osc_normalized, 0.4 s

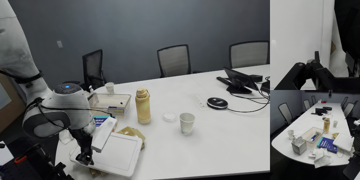R 318 -167 137, 4 7 -100, -95 -31 -6, 52. Camera 141 -562 628, 71 54 -46, 56 -82 -11

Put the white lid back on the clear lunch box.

[-0.004, 0.019, -0.183, 0.012, -0.016, -0.021, -0.21]
